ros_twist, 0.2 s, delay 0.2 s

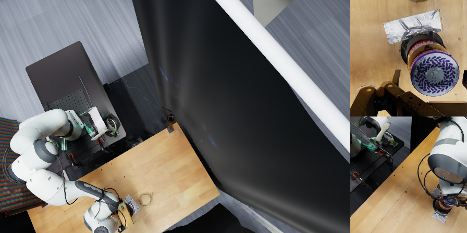R 663 112 136, 0 1 -100, 100 0 0, 85. Camera 535 555 1539, -19 10 -98, 46 89 0

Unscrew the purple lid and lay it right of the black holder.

twist: {linear: {x: -0.002, y: 0.003, z: 0.000}, angular: {x: -0.01, y: 0.00, z: 0.00}}
gripper: {position: 0.026}
